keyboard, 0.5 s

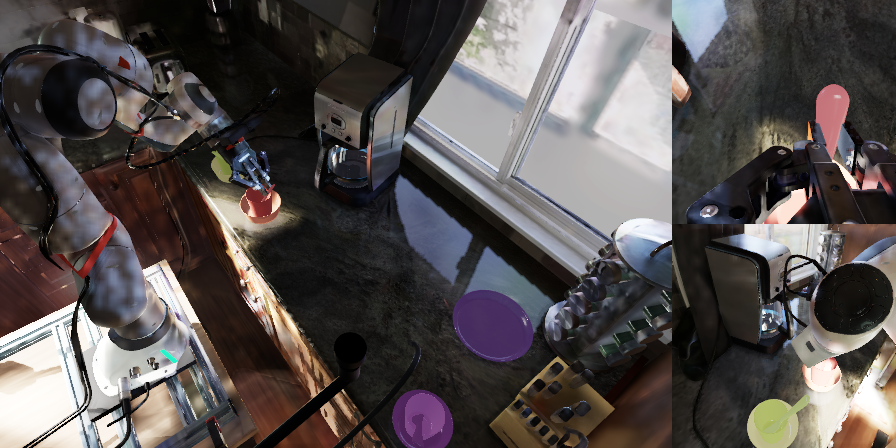R -191 781 801, 59 71 -39, -53 -2 -85, 18. Camera 915, 0 76 65, 100 0 0

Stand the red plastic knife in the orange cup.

> x18
